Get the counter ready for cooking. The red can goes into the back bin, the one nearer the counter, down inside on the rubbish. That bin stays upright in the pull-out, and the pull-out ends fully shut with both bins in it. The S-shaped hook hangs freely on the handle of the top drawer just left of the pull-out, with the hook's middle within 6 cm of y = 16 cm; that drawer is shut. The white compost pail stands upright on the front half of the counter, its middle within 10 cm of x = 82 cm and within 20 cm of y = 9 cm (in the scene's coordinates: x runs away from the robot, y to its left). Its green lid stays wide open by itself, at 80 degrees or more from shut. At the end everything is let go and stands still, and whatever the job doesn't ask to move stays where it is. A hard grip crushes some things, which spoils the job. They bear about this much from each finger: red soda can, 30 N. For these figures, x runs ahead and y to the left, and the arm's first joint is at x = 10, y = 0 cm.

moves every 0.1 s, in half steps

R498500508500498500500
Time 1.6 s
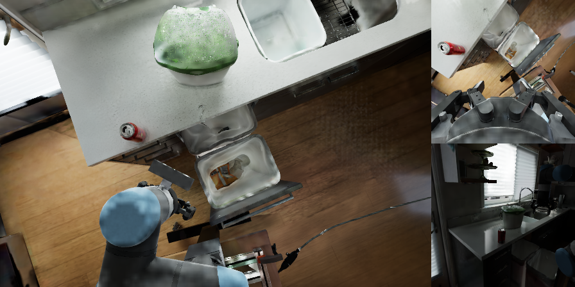C583 R479655231502600498589498455085

R488502532498490501500
R472506568494478501500
R450516611492464502500
R422534651489450504500
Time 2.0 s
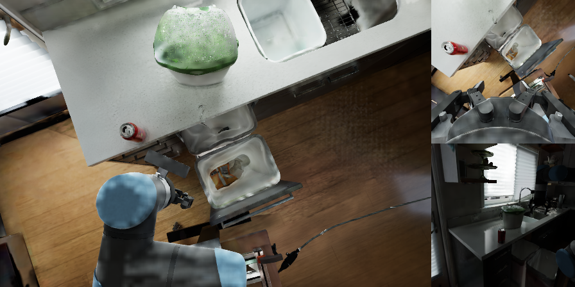C583 R477655238501600497593497462085

R392558684486440503500
R362588704484432504500
R383578660488446502500
R362604660486442503500
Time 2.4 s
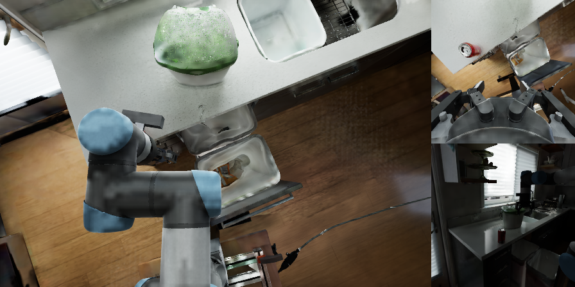C583 R463663260501600491599497487085

R346628651486442503500
R374608614488454502500
R359628609488452502500
R356634595489454501500
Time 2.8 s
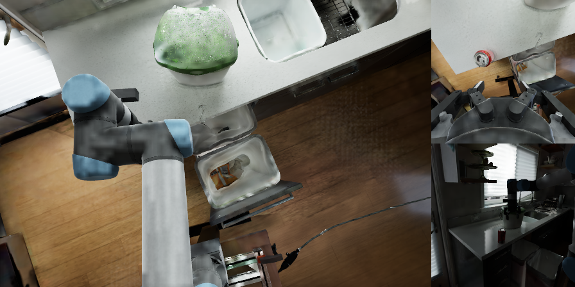C583 R447676276503599487600498508085

R360634581490458503500
R383616561492466502500
R419582539494476501500
R450552521496486500500
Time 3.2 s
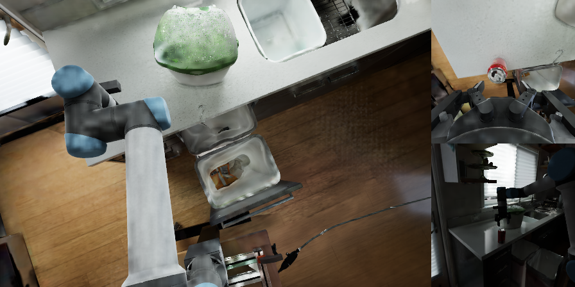C583 R433690285504599484597500522085

R474530510498492501500
R486516503
R493508499
R495506498
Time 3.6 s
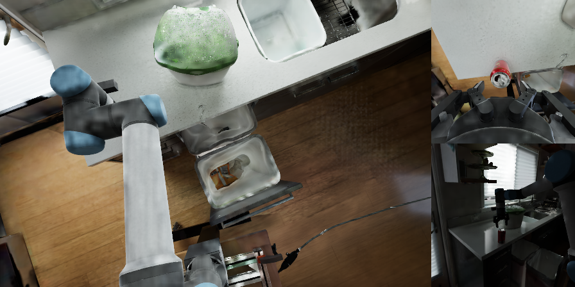C583 R431692286504599484597500525085

R496504497
R499504498
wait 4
R500510496
R499520494
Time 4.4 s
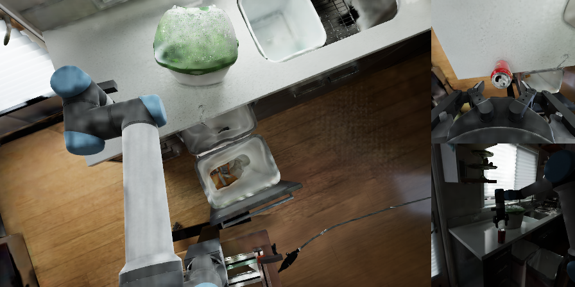C583 R431693285504599483597500525085

R497530495
R496536493
R496540493
R498542492
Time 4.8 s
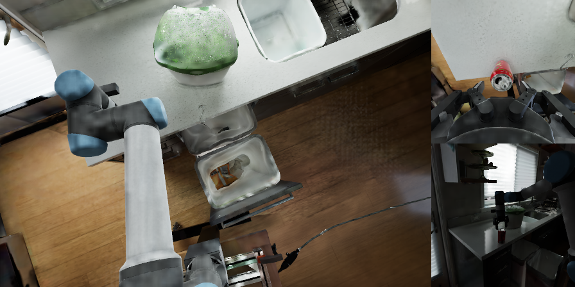C583 R430697285504599483597500525085

R498542492
R501542493
R500532496
R500526496
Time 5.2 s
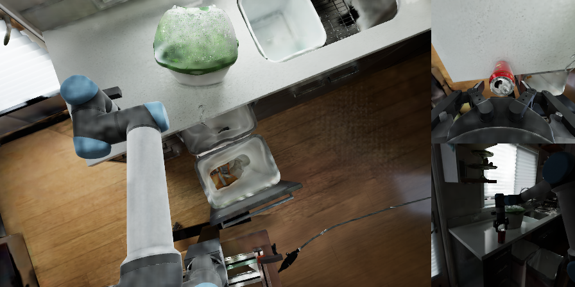C583 R430701284504599483597500525085

R501518497
R501512497
R499508498
R500504500500500500478
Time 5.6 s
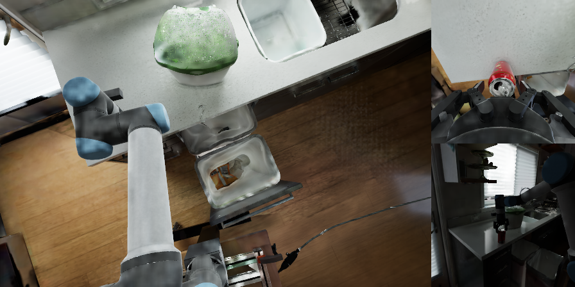C583 R430703283504599483597500525085

R500502500500500500478
R500500500500500500478
hold
R500500500500500500492
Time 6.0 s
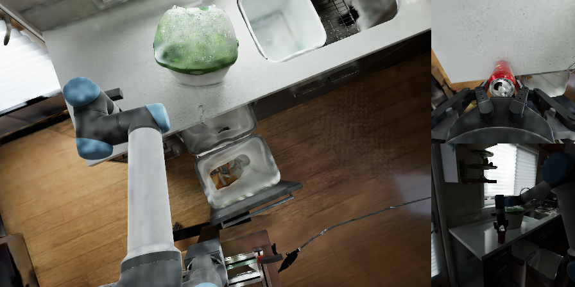C583 R430703284504599483597500525063

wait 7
R500490500
R500482500
R500474500
R498464501
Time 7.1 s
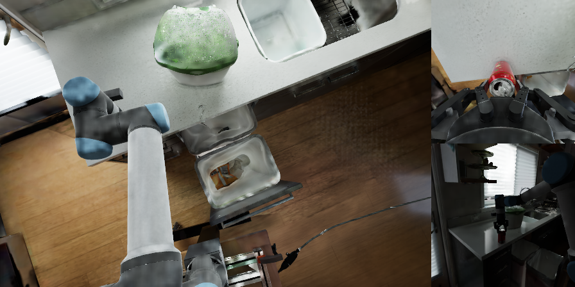C583 R430703283504598483597500525063

R499458503
R499454503
R499452503
R499452503
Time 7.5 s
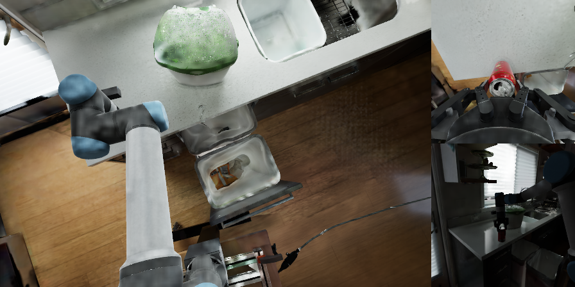C583 R430699283504598482597500525063

R499460503
R499470503
R497478504
R497484504
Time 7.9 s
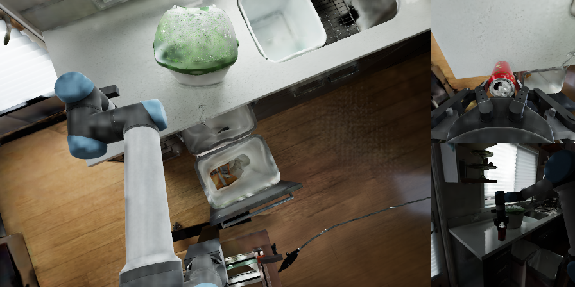C583 R430696283504598482597500525063

R497486504
R499488503
R499488503
R499492503
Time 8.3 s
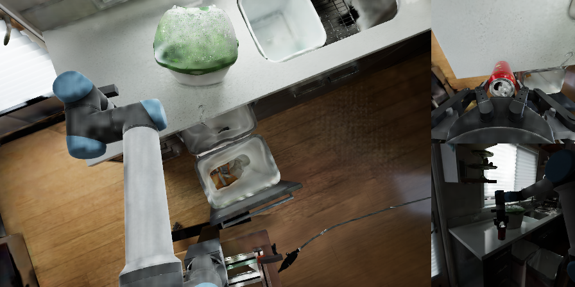C583 R430695283504598483597500525063

R499496503
hold
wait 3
R511502499
R536504498501498502500
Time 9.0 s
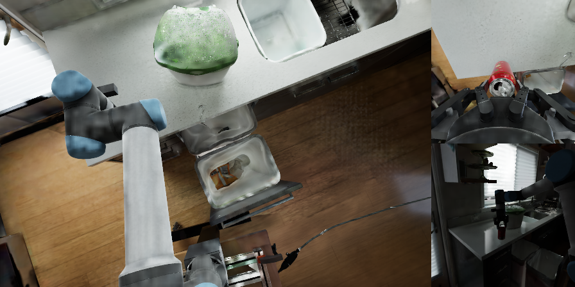C583 R430694284504599484597500525063

R575504495504494507500
R620506490509490511500
R665510479512486514500
R699516462516482516500
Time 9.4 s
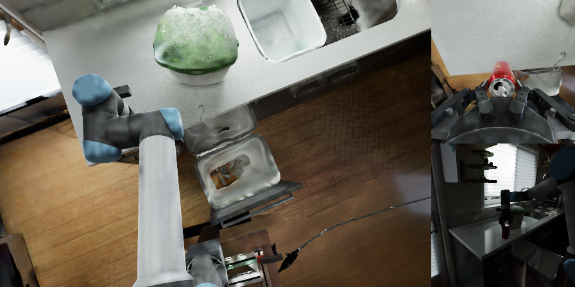C583 R443694283501599487596503529063

R720522443520480516500
R731528421524478514500
R726534401527476512500
R712538383530476508500
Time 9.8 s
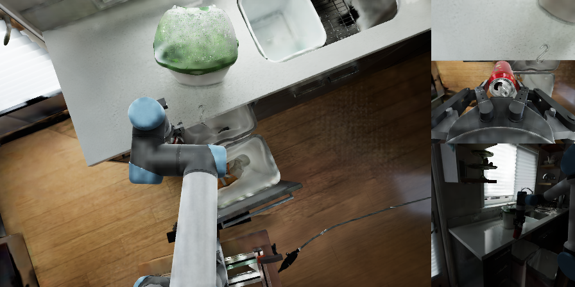C583 R470697275495600496592506538063

R691544375530476504500
R664546371528478500500
R634544379526480497500
R602540395521482497500
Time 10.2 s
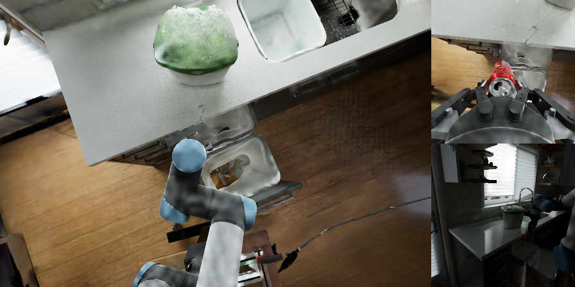C583 R490702260494600508588502547063

R570532420514488497500
R543522446510492497500
R525514467506496499500
R513510481
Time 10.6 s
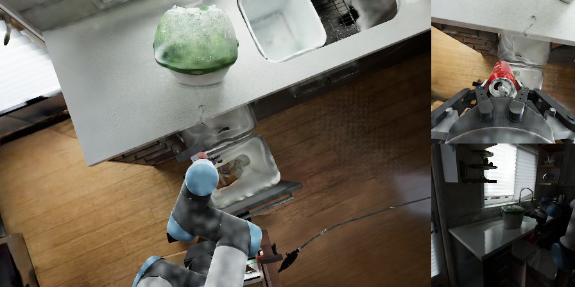C583 R497704253495599513586498551063

R506506490
R503506494
R503504496
R503504496
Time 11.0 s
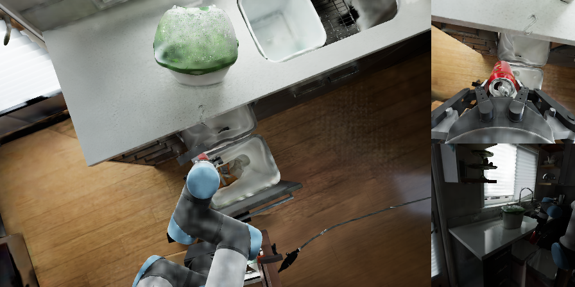C583 R497705252495599513586498551063

hold
hold
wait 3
R501502506
R506508524501500502500
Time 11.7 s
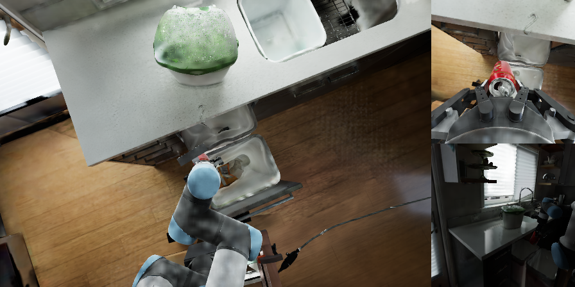C583 R498705252494599513586498551063

R517518550504502503500
R530534582507504505500
R543552613511506508500
R556574641515508510500
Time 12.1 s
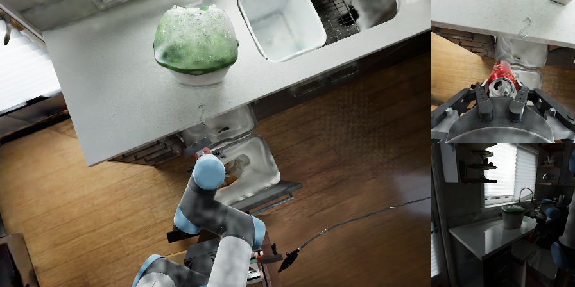C583 R501709260493598516587498550063

R567596660519510513500
R574622669521510513500
R581646673524512514500
R581668665526512513500
